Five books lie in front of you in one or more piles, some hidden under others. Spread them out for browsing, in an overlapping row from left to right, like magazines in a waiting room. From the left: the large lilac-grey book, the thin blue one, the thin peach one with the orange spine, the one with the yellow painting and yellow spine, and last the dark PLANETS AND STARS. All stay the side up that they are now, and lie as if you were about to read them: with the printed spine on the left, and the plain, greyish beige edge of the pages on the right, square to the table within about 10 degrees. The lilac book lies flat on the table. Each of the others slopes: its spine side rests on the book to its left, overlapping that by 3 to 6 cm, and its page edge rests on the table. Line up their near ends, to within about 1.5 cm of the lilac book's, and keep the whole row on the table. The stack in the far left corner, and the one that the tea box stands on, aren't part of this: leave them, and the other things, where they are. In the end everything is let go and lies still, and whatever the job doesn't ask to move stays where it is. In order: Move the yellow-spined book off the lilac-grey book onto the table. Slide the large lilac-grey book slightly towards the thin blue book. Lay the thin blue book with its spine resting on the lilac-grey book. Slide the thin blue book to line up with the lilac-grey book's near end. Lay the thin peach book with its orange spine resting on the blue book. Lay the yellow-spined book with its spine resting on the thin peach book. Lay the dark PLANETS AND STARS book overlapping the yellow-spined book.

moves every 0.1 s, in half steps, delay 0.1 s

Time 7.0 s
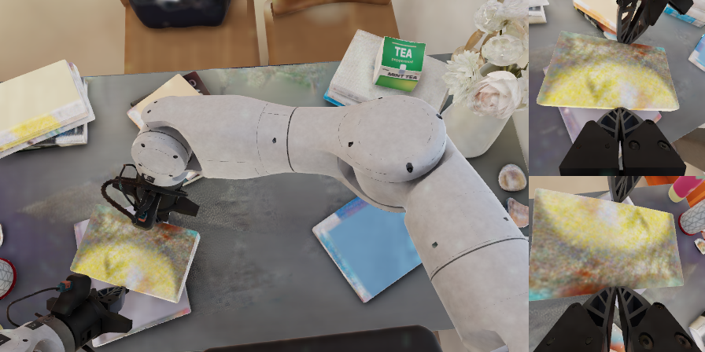C569 R451700306469592476408477533000e542612300 L441700275531582548594481473000e454641173

R580488526498518504500 L587478593513528495500
R580490526498516504500 L587480591511528495500
R579490528500516502500 L587480593510528497500e467556583
R577490530500518502500 L589480594511528495500e476556592
R575490532500518502500 L589478596511526493500
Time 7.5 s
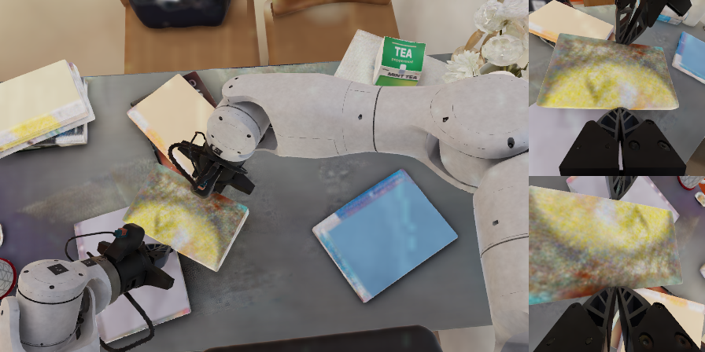C569 R476700323466593488418476552000e566608304 L461700294542581542586481452000e444651189

R575490530498518502500 L589478594509528495500
R573490532498520502500 L589478594509528495500
R571490534500520502500 L589478596511528495500e496532618
R569490533500518502500 L591478594509528495500e505526621
R571490536498520502500 L595476596509528495500
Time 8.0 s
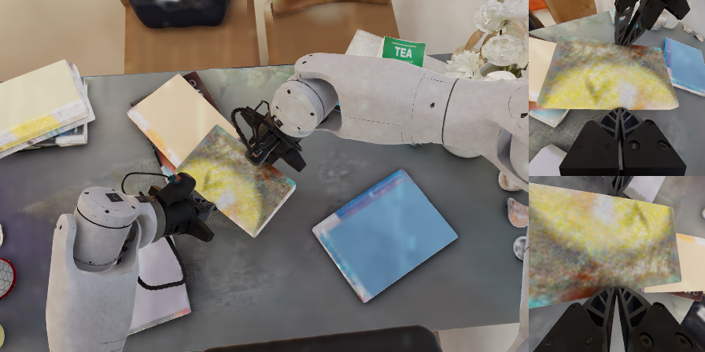C569 R502700339467595500431476569000e583605301 L481701314552579533572480434000e441660214

R567492537498520502500 L595476596509528495500
R564494539500520502500 L597476595509526493500
R557506534500518502500 L593486590507524493500
R549520531498516504500 L592498584507524493500
R522546516495510506500 L574522564505518494500
